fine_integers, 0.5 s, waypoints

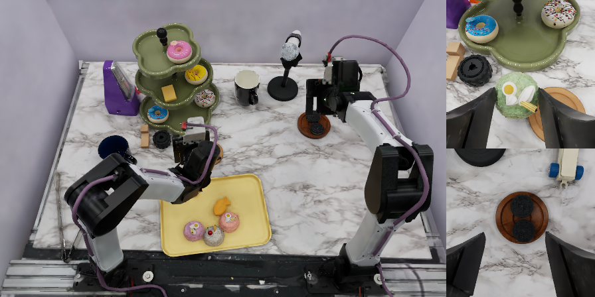R 477 -275 132, 71 4 -71, 5 -100 0, 74. L 377 122 81, 94 24 -25, 23 -97 -6, 52. Camera -165 16 955, 51 0 -86, 1 -100 0
47693,-27547,13160,-28819,-770,-11987,7433,37729,12235,8085,-23321,-2155,-17973,5237

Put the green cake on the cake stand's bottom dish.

47691,-27545,13163,-28805,-785,-11981,7456,42067,12055,8124,-20557,-5471,-18044,1216
